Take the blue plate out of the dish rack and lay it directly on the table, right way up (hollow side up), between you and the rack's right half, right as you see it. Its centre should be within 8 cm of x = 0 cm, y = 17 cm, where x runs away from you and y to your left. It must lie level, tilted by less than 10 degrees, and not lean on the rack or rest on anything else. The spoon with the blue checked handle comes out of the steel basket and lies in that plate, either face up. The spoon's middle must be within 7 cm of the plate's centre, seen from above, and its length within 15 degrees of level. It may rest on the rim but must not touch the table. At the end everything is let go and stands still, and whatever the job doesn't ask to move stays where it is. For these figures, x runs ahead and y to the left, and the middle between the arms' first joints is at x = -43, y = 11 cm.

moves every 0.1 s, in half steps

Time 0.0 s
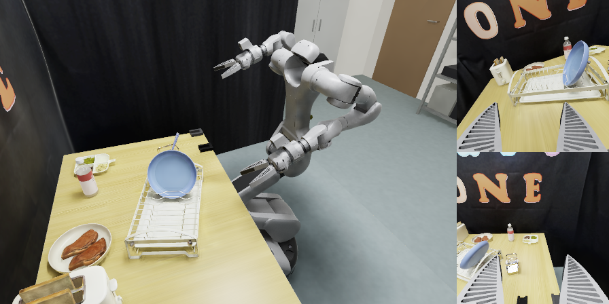C534 R489617605411534471470501595119e608641651 L515672455412536469479529593119e665635527

L490500505504504499500
L479500512509508499500
L454492522520518499500e470586417
L433488531528526499500e439622380
L413478541532534501500
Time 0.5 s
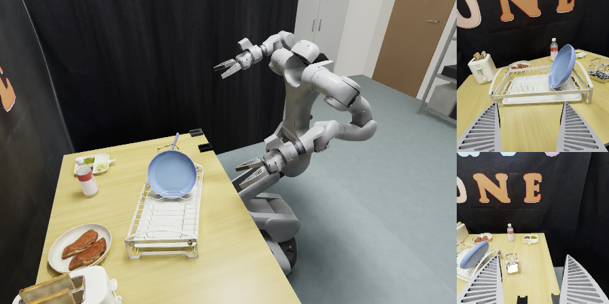C534 R489617605411534471470501595119e608641651 L506674462410543490495513599119e655652510

L403476544535536502500
L398474542535534502492
L401476539534534500492
L404480538535536498481
L405482534537536498485
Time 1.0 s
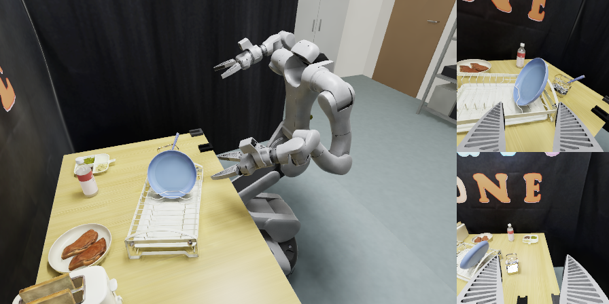C534 R489617605411534471470501595119e608641651 L484671476415540534527478594098e621670476

L408482533537534498472
L409484535537534498480e398474406
L416486533535532498474e410464414
L423492519527526497484
L444490514520520499486
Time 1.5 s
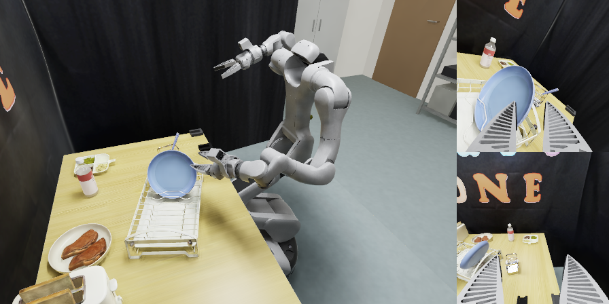C534 R489617605411534471470501595119e608641651 L464669486430527566550451572053e597665457

L461488507513512500495
L480492503506506502500e486482474
L493494502e502488482
L499504491
L501504498
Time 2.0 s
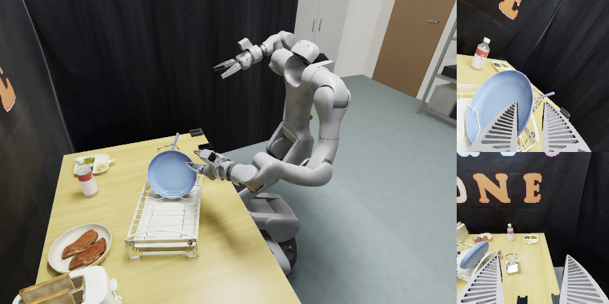C534 R489617605411534471470501595119e608641651 L460667487433523570553449568048e592662453

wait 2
L494504511501502498493
L489506524501504498493
L476508536500504500492
L465510545500504500495e481494495
L465508538e484490490
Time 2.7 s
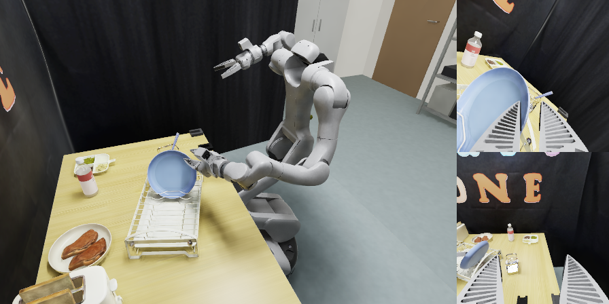C534 R489617605411534471470501595119e608641651 L456670496436524573555448565036e589662453

L471508521
L480504514
L488498510
L492498504499498502484
L496500501499498502484e505496493
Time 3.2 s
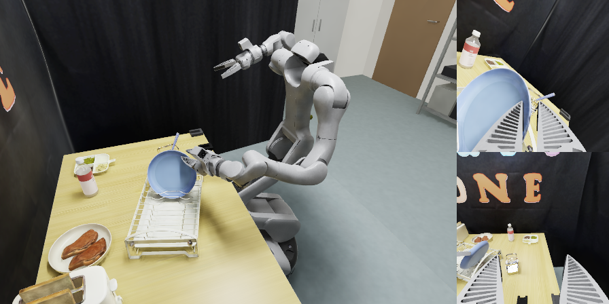C534 R489617605411534471470501595119e608641651 L452671499435524573555448566026e587662453

L500498500499500502495e506494489
hold
hold
hold
L500502500500500500481
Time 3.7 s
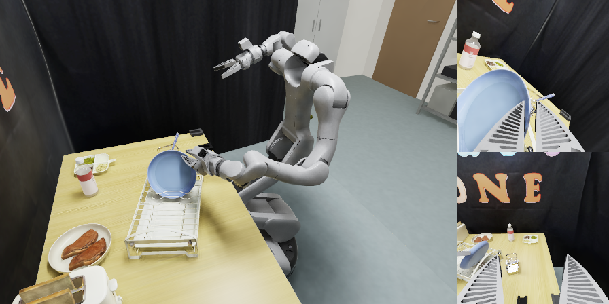C534 R489617605411534471470501595119e608641651 L452670498435523572555449566013e588661452

L500502500500500500481
L500502500500500500495
L500502500500500500495
L500500500500500500495
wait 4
L499498496503500499495
L500494489507500498495
L499486478515500499495
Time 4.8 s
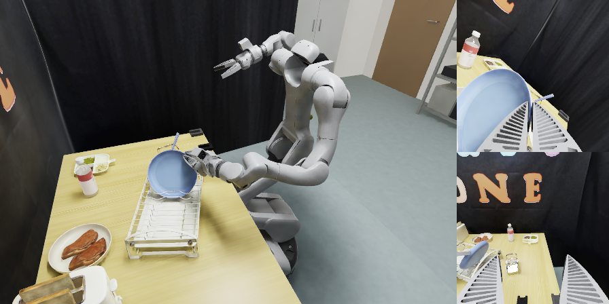C534 R489617605411534471470501595119e608641651 L452670498435522573555447565006e587661452

L498480471521500501495
L497476467523500502495e502486482
L497472467525500502495e502482477
L496478463523498500495
L496478464523500500495
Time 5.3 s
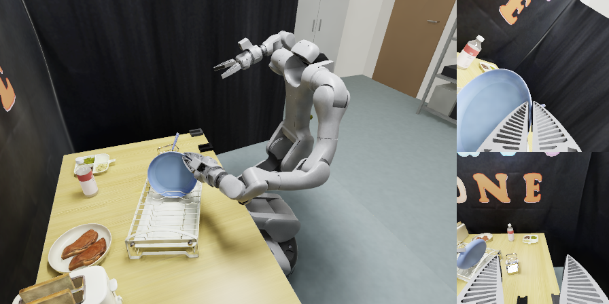C534 R489617605411534471470501595119e608641651 L453666490436505576555433550005e587658448

L496476464525500502495
L496474464526500503495
L497476467529500502495e492480480
L495476466529500502495e489476477
L495486460525498501495
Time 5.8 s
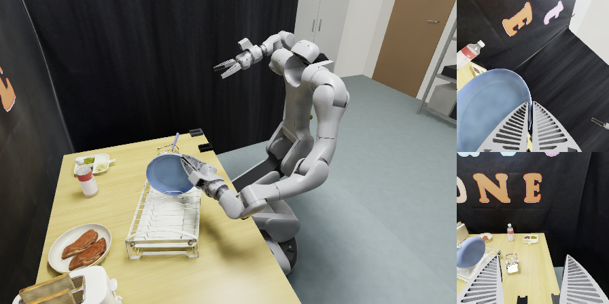C534 R489617605411534471470501595119e608641651 L452662482436486575555423532005e584655445

L496480464526498503495
L497470480523500502495
L497462490518502502495e490484486
L498446495510502501495e504484482
L497442490
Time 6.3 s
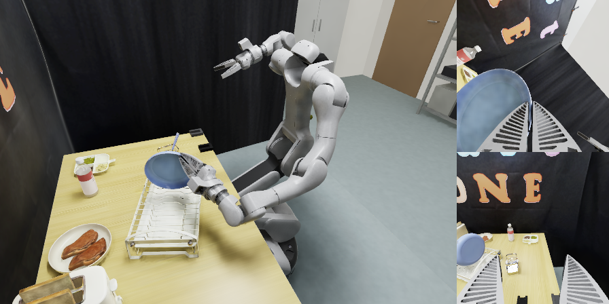C534 R489617605411534471470501595119e608641651 L452654478436475572555419520005e582652443

L501440498
L503458503
L502476501
L502486501e507494492
L502492501e505494493
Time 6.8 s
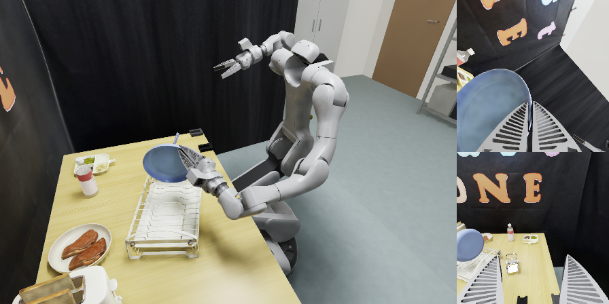C534 R489617605411534471470501595119e608641651 L452647478436475573555419520005e583651442

L501496498
L500496500
L500494500
L500494500
L500496500
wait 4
R497504497501498498500 L506488502497500501495
R492508493503496499500 L511480506495502502495
R483518489506494496500 L526486518480508508495
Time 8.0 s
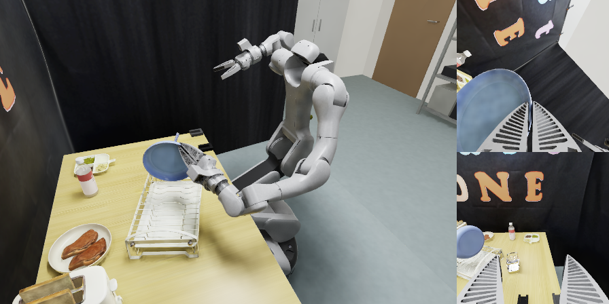C534 R489618604411535470468501595119e607641652 L453644479437475573557420521005e584651442

R476526483506490494500e494470528 L538492524468512512495
R469536474510486491500e484456543 L557498531459516515495
R463544466510482489500 L569504533453516517495e543450456
R458550464513480488500 L583518536453516517495e558448457
R454552462514480486500 L590530532452516517495
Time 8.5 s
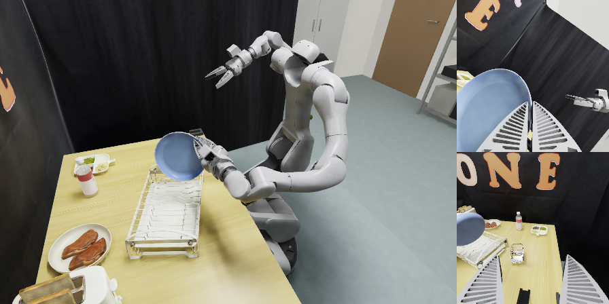C534 R479629597420546461455497589119e597631665 L470644488451497587572443539005e594640433

R454554458515478486500e419432560 L601540538452518515495
R454554458515476486500 L604546537454518515495
R454554456514476486500 L608558537454518515495
R454554456514478486500 L611566535454518515495e588430485
R454554456514478486489 L612578536455518513495e587422489
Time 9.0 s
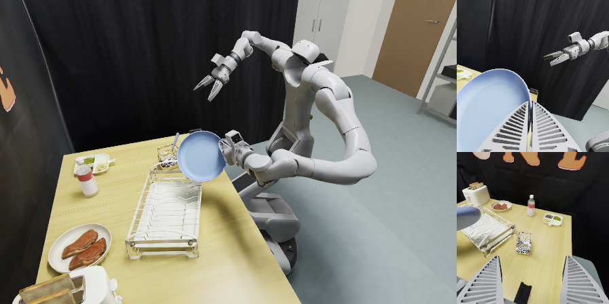C534 R468641589433559455440493580119e576618675 L493653497461523589585471544005e612630429

R454554456513476488489 L611588534453518513495
R454556456514476486488 L606598532453518513495
R454556458514478486493 L601600532455520512495
R456556457514478486485 L590604528457520512495e561464513
R456556457514478486489 L582606525457518514495e557462514
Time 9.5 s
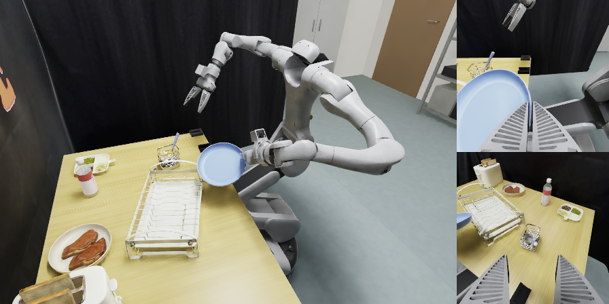C534 R454656578452572450424494565089e547610672 L518677502468558575594506534005e631619431

R455558458514478486483 L570616519457518514495
R455558458514478486488 L558616517459518513495
R459552462510480491484 L533610510466514511495
R458500470508488496490e406538460 L517562511483508505495e493486495
R440492466510486497500e382528451 L508560503485508505495
